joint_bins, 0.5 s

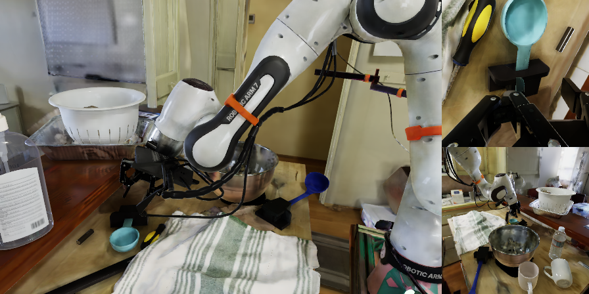R joints -12 18 21 -127 -10 172 73, 656 123 116, 44 15 -88, 73 51 45, 43. Camera 218 630 539, 34 -85 -39, -92 -39 5

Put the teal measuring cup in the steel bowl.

153 147 102 136 109 142 146 128
